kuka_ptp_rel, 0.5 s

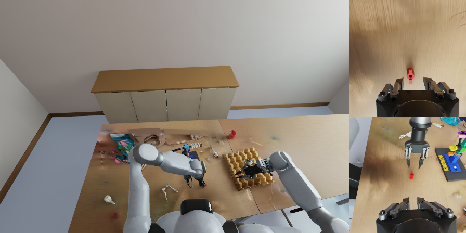R joints 45 -3 -81 101 34 5 -81, 347 -336 215, 5 61 -79, 99 8 13, 16. L joints -43 -87 98 -98 75 -37 2, 365 -138 69, 4 -25 -97, 99 12 1, 42. Camera -54 53 1290, 66 -1 -75, -4 -100 -2

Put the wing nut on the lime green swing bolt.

R: GRIP(16.8)
L: PTP_REL {A1 2.15, A2 -1.59, A3 0.85, A4 1.63, A5 0.69, A6 1.06, A7 0.21}
L: GRIP(43.1)
